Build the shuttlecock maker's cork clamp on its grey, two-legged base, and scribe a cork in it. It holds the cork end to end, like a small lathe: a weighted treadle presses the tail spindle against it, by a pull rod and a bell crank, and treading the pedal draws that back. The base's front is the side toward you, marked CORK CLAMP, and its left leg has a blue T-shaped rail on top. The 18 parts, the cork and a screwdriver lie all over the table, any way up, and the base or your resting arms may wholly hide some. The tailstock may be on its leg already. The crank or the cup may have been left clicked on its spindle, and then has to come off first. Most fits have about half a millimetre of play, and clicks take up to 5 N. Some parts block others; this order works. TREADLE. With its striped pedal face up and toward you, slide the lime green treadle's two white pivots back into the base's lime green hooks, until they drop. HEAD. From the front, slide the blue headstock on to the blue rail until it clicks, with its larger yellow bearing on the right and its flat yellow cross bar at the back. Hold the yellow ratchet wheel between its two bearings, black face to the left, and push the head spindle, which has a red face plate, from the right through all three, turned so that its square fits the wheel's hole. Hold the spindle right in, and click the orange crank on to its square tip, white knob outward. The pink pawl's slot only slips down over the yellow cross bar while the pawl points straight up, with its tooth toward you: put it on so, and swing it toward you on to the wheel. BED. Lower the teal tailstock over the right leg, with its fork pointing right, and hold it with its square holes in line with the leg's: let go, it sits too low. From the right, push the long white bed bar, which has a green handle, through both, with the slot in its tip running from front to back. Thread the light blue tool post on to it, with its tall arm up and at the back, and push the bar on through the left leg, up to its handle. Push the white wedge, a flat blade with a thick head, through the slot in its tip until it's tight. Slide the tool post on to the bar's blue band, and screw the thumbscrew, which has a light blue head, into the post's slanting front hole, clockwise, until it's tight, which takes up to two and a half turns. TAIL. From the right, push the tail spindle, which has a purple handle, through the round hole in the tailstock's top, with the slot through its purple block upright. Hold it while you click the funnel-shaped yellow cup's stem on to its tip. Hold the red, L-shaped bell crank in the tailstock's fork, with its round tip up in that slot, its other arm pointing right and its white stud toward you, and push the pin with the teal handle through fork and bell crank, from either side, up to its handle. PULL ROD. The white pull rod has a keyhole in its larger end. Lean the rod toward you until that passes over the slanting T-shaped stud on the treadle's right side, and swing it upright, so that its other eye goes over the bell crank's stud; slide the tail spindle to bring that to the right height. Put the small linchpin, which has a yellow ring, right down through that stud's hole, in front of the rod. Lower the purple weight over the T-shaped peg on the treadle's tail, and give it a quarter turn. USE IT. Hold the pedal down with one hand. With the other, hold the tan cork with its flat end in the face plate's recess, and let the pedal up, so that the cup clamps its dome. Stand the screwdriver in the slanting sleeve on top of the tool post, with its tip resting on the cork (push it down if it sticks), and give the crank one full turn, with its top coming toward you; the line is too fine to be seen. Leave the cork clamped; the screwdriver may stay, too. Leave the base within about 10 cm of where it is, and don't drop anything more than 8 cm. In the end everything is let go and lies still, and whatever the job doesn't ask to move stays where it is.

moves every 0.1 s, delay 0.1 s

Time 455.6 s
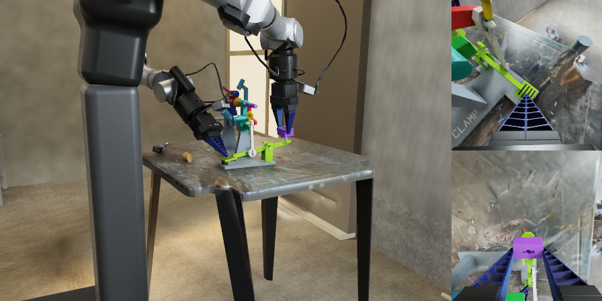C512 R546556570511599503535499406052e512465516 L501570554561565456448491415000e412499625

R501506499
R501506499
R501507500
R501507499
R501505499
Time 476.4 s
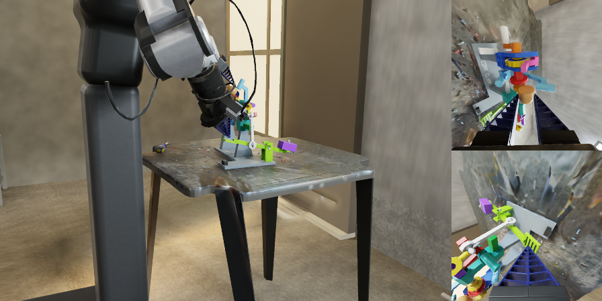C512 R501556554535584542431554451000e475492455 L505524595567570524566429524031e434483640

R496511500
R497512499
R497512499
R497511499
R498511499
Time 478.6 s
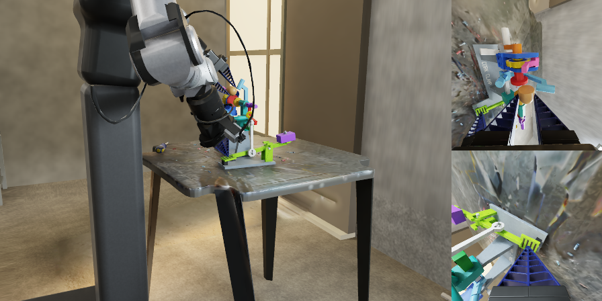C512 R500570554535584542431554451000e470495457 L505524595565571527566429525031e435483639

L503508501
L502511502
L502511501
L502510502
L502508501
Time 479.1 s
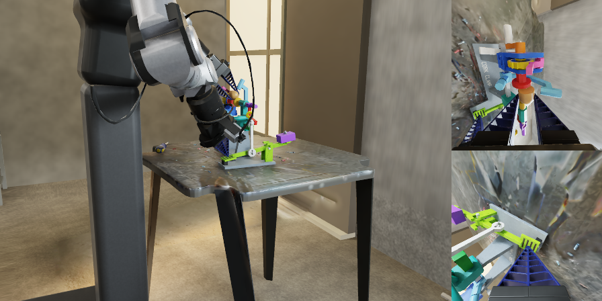C512 R500570554535584542431554451000e470495457 L507528595565571528566429526031e435485638

L501507501
L500504501e496505497
L500504500e495506497
L501505500
L501506500
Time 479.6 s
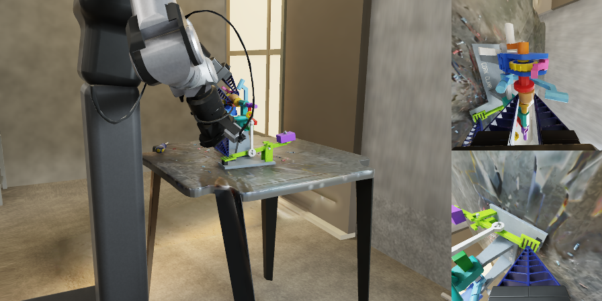C512 R500570554535584542431554451000e470495457 L508531596565571528566430526031e434486637

L501505501
L500503500
hold
hold
hold
hold
L499501500
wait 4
L500500502
L499500504
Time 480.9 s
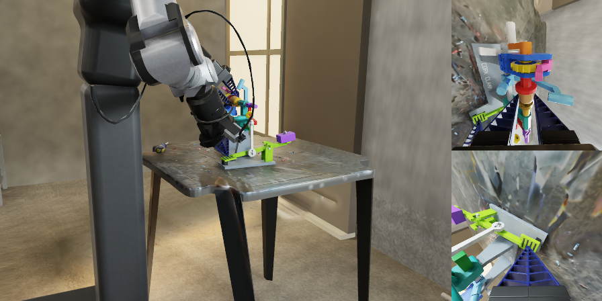C512 R500570553535584542431554451000e470495457 L508533596565571528566430526031e433486637

L498500505501499501490
L499500503
L499500502
L499500502
hold
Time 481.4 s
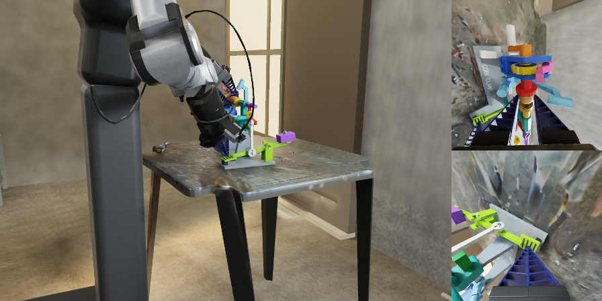C512 R500570553535584542431554451000e470495457 L508533597564571529566430526031e433486638

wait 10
L500501500
L500501499
L500500500
hold
hold
hold
R500496500
R499491500
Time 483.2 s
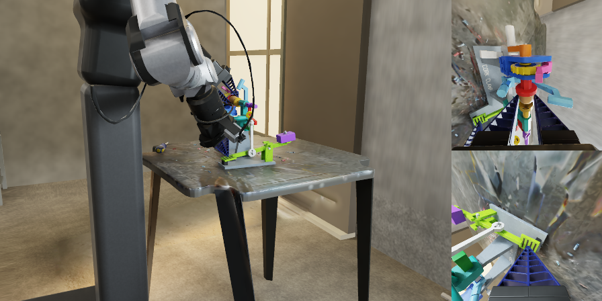C512 R500570553535584542431553451000e470495457 L508533597564571529566430526031e433486637

R499487500
R500487501
R500487501
R501487501
R501486501
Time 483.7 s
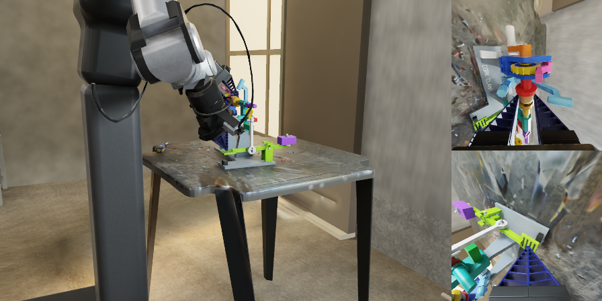C512 R499565553535584542431553451000e471494456 L508533597564571529566430526031e433486637

R502486501
R502487502
R503487502
R503487502
R503486502
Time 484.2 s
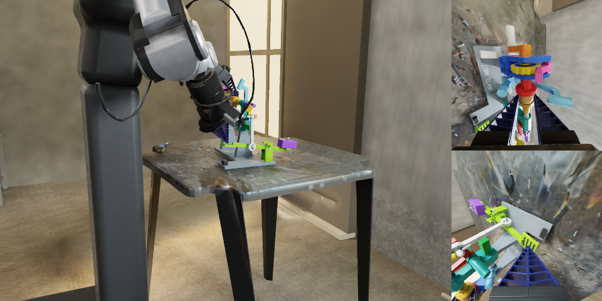C512 R500560553535584542431553451000e472493456 L508533597564571529566430526031e433486637

R503491502
R502495502e496501500
R501498501e495501499
hold
hold
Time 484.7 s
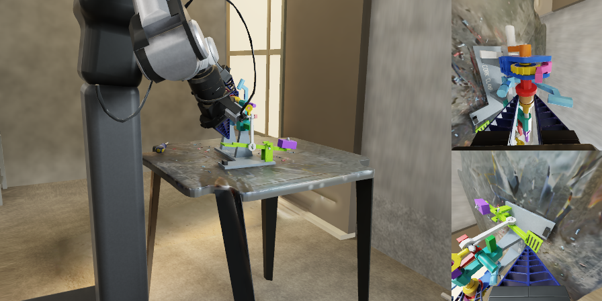C512 R501557554535584542431553451000e472493456 L508533597564571529566430526031e433486637

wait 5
L500500500500500500514
L500500500500500500508
L501500499499500500506
L501500498
hold
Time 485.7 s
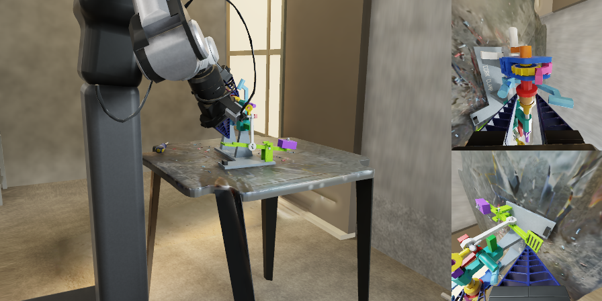C512 R501556554535584542431553451000e472493456 L507533598564571529567430526039e433486637

hold
R499488498 L493490494
R499477495 L485481491
R497490484 L484484491498502504500
R494509474 L487491494497503510500
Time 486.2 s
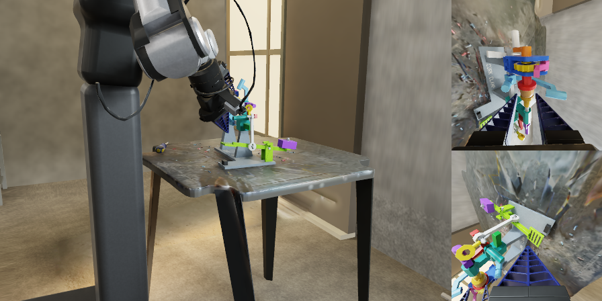C512 R500552552535583543431554451000e472491453 L503529596562573528568432527039e434486637

R490519468 L490491498497502511500
R491522471 L491493498497501510500
R492525472 L490497499496501511500
R491527471e478489484 L490498500496502511500
R494519480e483493490 L496497502498501506500
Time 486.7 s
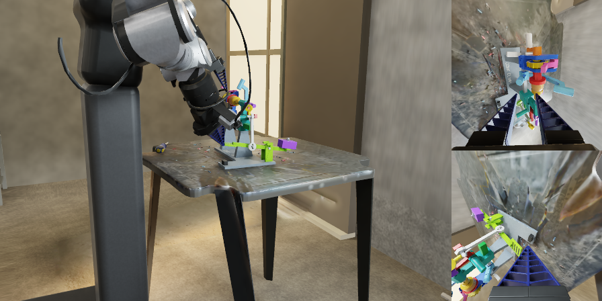C512 R497559540535583543432554451000e467485443 L496527594547585522581448527039e437483638

R498509490 L491500502497502509500e510480511
R502501498 L483503502496503516500e510475514
R501501498 L484502505496503517500
R501501498 L483505504494503517500
L480508506494503517500
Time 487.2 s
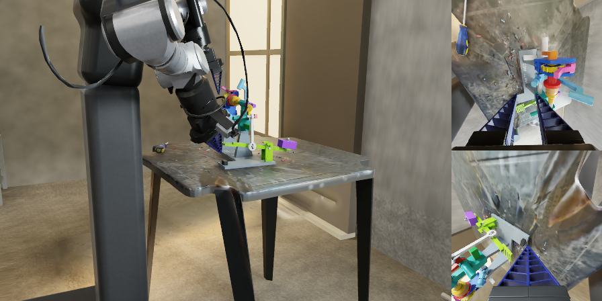C512 R495564536535584543431554451000e462483441 L489528595526595514592471525039e441474643

L477510506494503517500e498480514
L474513506493504517500e496477515
L474514509494505517500
L472517508494504516500
L471519508495504514500
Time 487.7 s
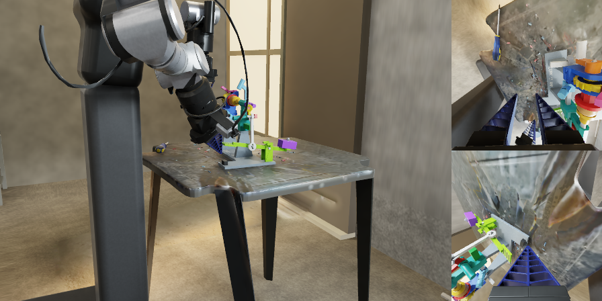C512 R495564535535584542431553451000e462483441 L475535598493600500598507517039e438467649

L475516507496504511500e494490508
L475517506496504507500e492488509
L475520509498505505500
L470523508498505506500
L480516505498503504500
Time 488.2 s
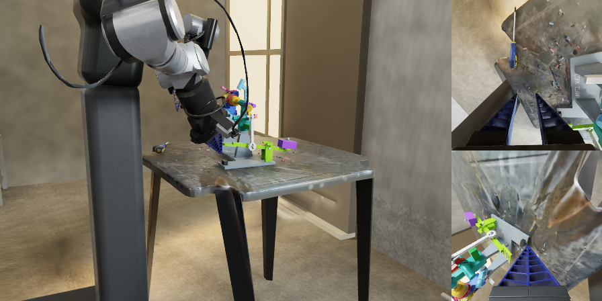C512 R495564535535584542431553451000e462483441 L463543601478597496597522509039e433466652

L481517505499503501500
L478522506499504499500
L472524506499505500500
L480517504500503500500
L485515502500503499500
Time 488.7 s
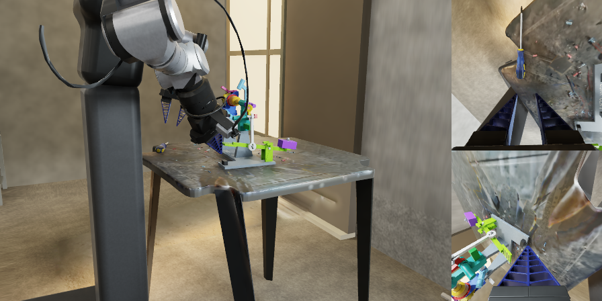C512 R495564535535584542431553451000e462483441 L452554604476597496597524501039e425468654

L489516502500503498500
L488515501500502499500
L491512501500502499500
L493510501500502499500
L494508501
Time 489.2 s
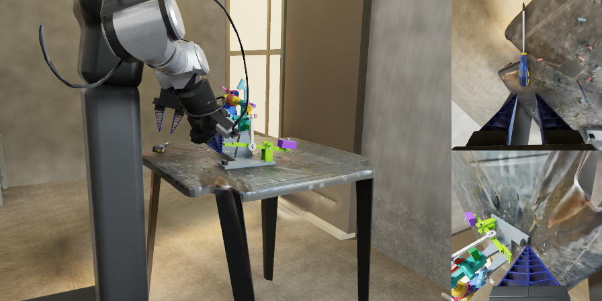C512 R495564535535584542431553451000e462483441 L446561606478598497598521496039e420469654

L495506501500501499500
L496505501
L496505500
L496505500500501499500
L496505501
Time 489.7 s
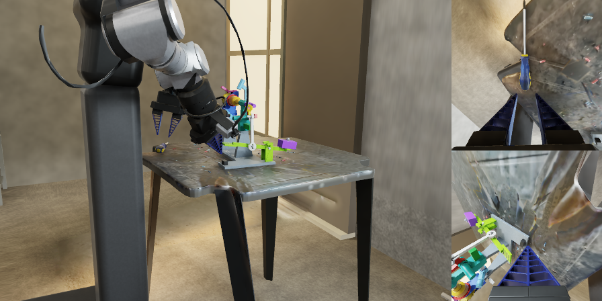C512 R495564535535584542431553451000e462483441 L444564606480598498598520495039e418470654

L496504500
L498502500
hold
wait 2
L498507500500501500500
L496514500500502500500
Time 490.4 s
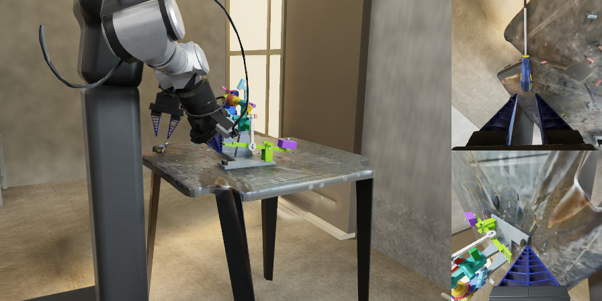C512 R495564535535584542431553451000e462483441 L443566606481598498598519494039e417471654

L495516499
L496514500
L497511500
L497509500
L498508499
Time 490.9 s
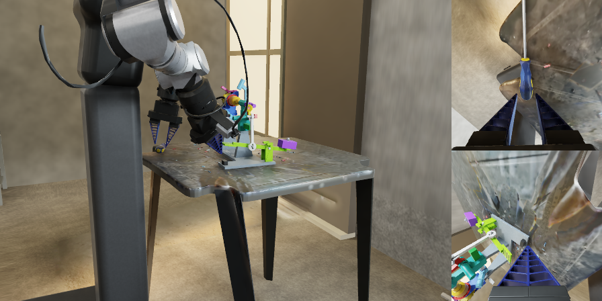C512 R495564535535584542431553451000e462483441 L442573606481598498598519493039e416473652

L498507499
L499506499
L499504500
L499504500
L499505500
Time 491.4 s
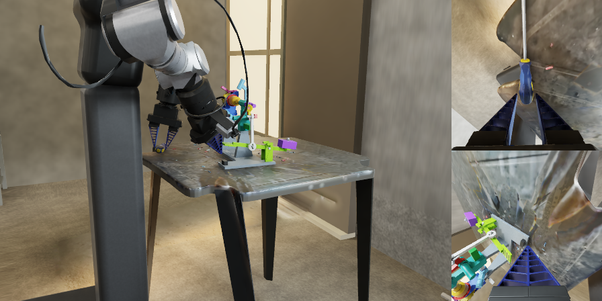C512 R495564535535584542431553451000e462483441 L441575606481598498598519493039e416475651

L499504499
L499502499
hold
L500500500500501500461
L500500500500501500461
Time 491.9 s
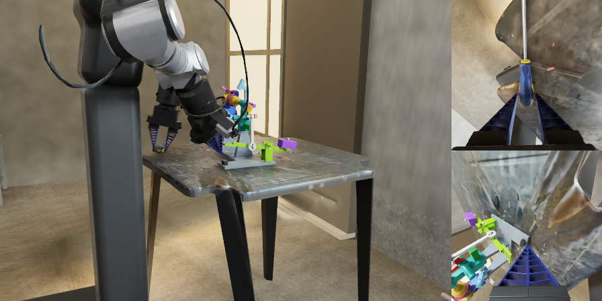C512 R495564535535584542431553451000e463483441 L441577606480598498598519492034e416475651

L500500500500500500472
L500500500500500500472
L500500500500500500472
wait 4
R501491510499493496500 L500488500
R503482520497487492500 L500477500
R505470532496484490500 L505464500502497497490
R504464539496484490500 L508456499503493496490
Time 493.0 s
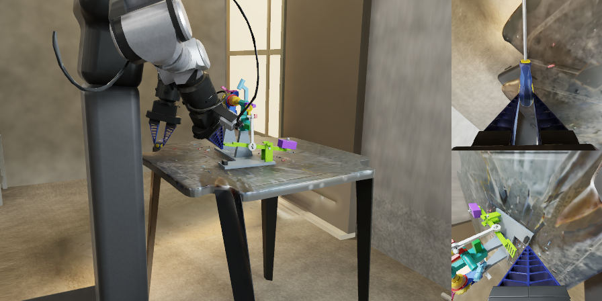C512 R496560539536583543442556441000e467485444 L440570606480598499598519494029e416472653

R504460544497485490500 L518451499503490494490
R504459544497485490500 L526448500504488493490
R504459545497485490500 L532447500504488492490e507489504
R505459545497485490500e524515549 L534448500503489491490e511489503
R505459544497485490500e524511553 L536450499501489491490
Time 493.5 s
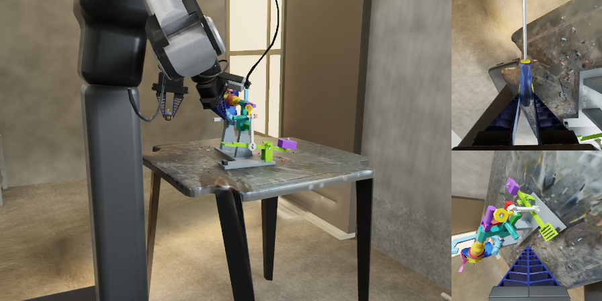C512 R499541560538580546471558424000e482492462 L451545606490599503598509516029e418464657

R506459543497486490500 L537451501501489491490
R506459543496486490500 L538451502500489490490
R507460543496486489500 L539452501499489490490
R507460542496486488500 L540452502496489489490
R506462540495486488500 L541453501494489489490e504470505
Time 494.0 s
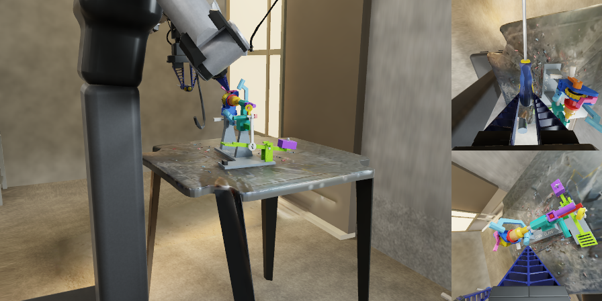C512 R502521582540577550502554416000e495492489 L469521606505600501593495536029e424455659

R505472530496488490500 L535461503494490491490e500473505
R504481519497490492500 L529468502494493492490
R502486514496491493500e519475516 L525471501494493492490
R501490510498494495500e519475512 L518480501496495494490
R502495505499498497500 L518480501495495495490
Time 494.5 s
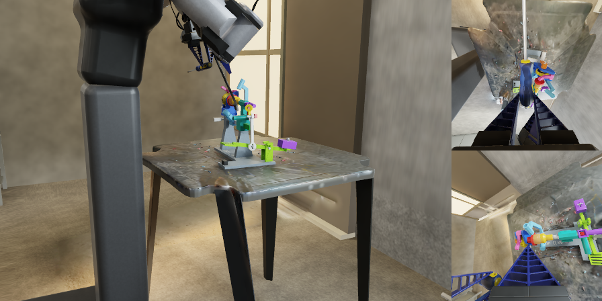C512 R504509594541574553525546415000e504482505 L484503606520598492585487551029e424445660

L522476501492494494490
L526473502491493492490
Re510487499 L525474501490493493490
Re512484499 L525474501489493493490
L521479502490494494490
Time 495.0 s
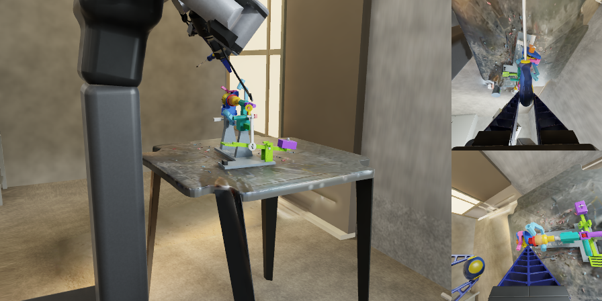C512 R504509594542574553526546415000e508477506 L494493606531593481579486560029e422443661

L521479502489494493490
L525476501486493492490
Re511484499 L517483502491495495490
Re512482499 L516485501490495495490
L522479499485494493490
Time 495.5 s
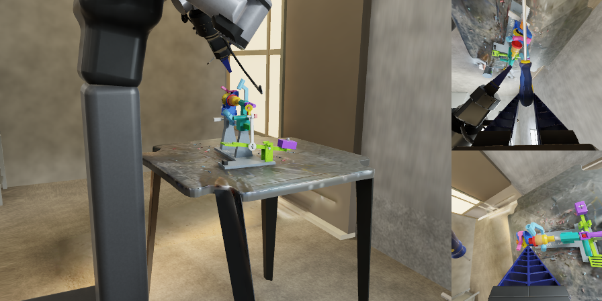C512 R504509594542574553526546415000e510474506 L505482606544584468570490571029e418443662

L525478502483493492490
L525480502482494492490
Re509484499 L523483501482495493490e499525496
Re510482499 L522484502482494494490
L520486501481494494490
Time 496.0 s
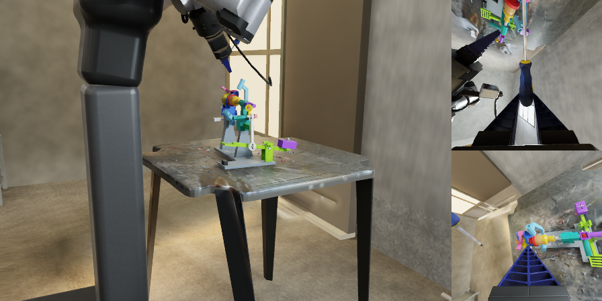C512 R504508594542574553527545415000e513470506 L519471605559562449562506578029e417453660

L519489502482495493490
L517493502482496494490
Re507486500 L516495502481496494490
Re508484500 L514501502481496494490
L512507502481496495490
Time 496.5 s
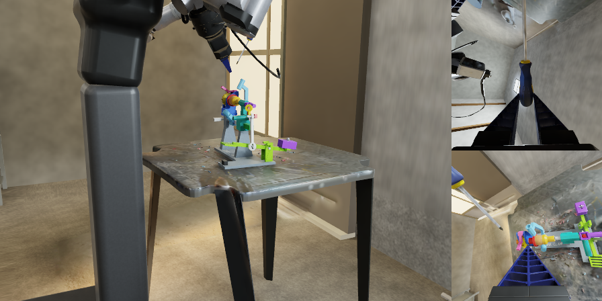C512 R504508594542574553527545415000e514467506 L528467605569535437558526578029e417467655

L507512503487497497490
L503513503493498498490
L502510503496499499490
Re506487500 L501506502
Re506486500 L501504501
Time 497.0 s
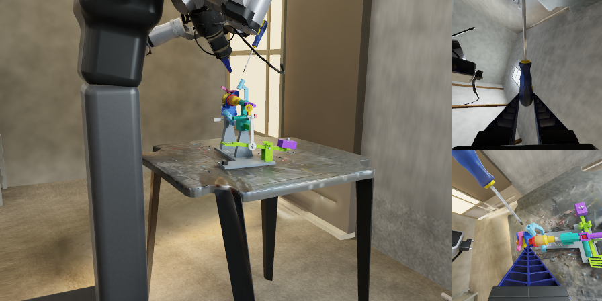C512 R504508594542574553527545415000e515465506 L531472606573521435557536574029e415478649

L501505500
L500506500
L500506501
L500506501
Re504489500 L500506501
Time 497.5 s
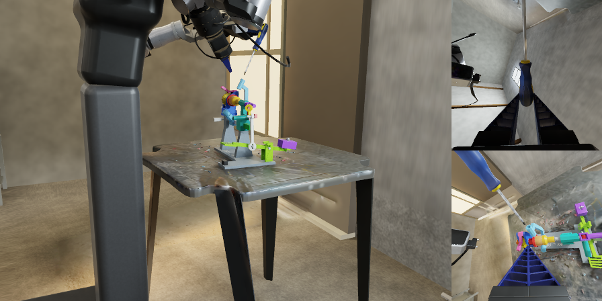C512 R504508594542574553527545415000e516462507 L531475606573521435556536574029e416480648

Re504488500 L500504500
hold
hold
hold
hold
L500500501501497500490
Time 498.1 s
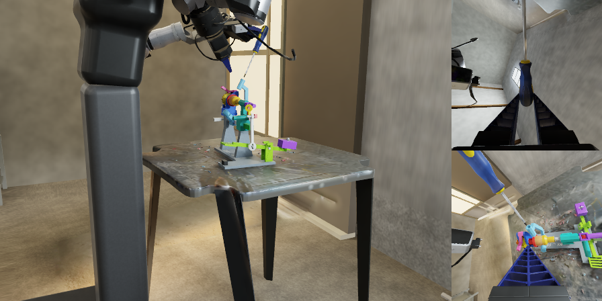C512 R504508594542574553527545415000e517460507 L531477606573521435556536574029e415480648

L499500501502494500490
L498500499503493501490
L498501498503493501490
L498500498502497500490
L498500498
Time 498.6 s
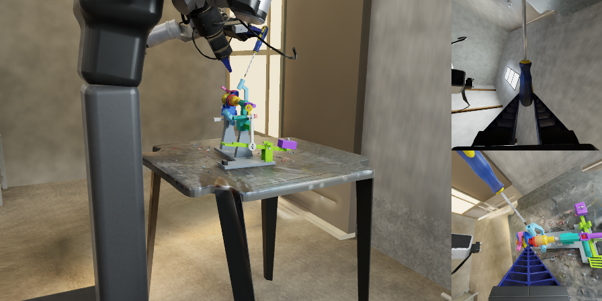C512 R504508594542574553527545415000e517459507 L531477607579524443548534581029e411479649

hold
hold
hold
L499502500
L498505499
L497506499
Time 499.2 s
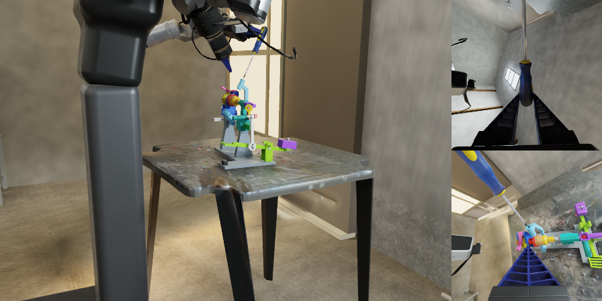C512 R504508594542574553527545415000e517459507 L531478606579524443548534581029e410479649

L498503499
L498502498
L498503498
L498505498
L498505499
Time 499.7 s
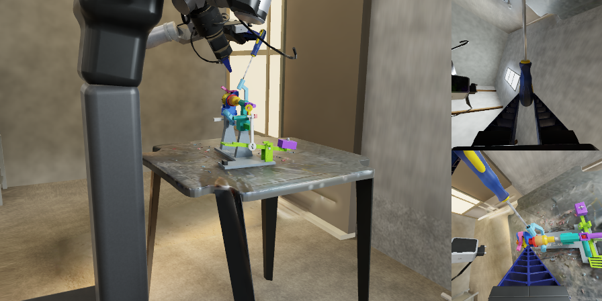C512 R504508594542574553527545415000e517459507 L530480606579524443548534581029e409480649

L499502499
hold
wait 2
L498505498
L496510498
L494513498
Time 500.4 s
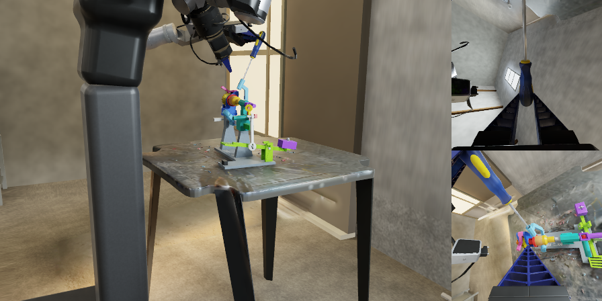C512 R504508594542574553527545415000e517459507 L529482606579524443548534581029e408481648

L494512498
L495511498
L496509498
L497509498
L498506499
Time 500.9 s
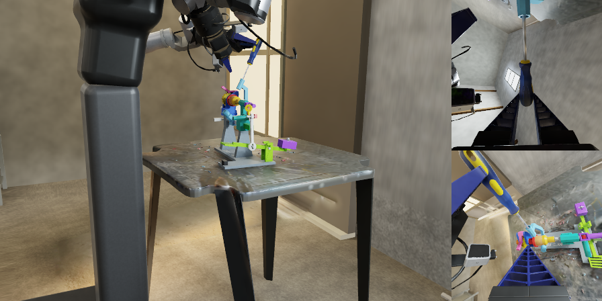C512 R504508594542574553527545415000e517459507 L527486605579524443548534581029e405483646

L498506499
L498506499
L497507499
L497507499
L498506500
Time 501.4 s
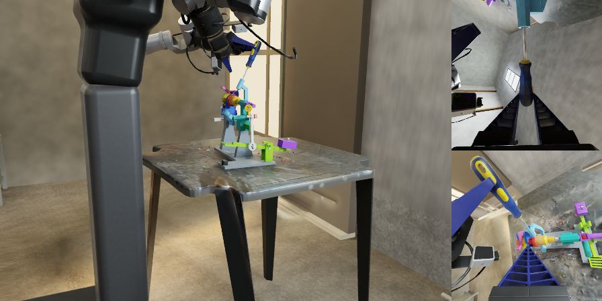C512 R504508594542574553527545415000e517459507 L526489604579524443548534581029e404484644

L499504500
L499503500
hold
hold
hold
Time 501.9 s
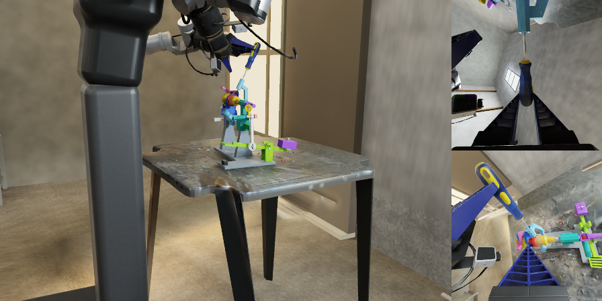C512 R504508594542574553527545415000e517459507 L525490604579524443548534581029e403485644

hold
L499503500
L498504499
L498505500
L499503500
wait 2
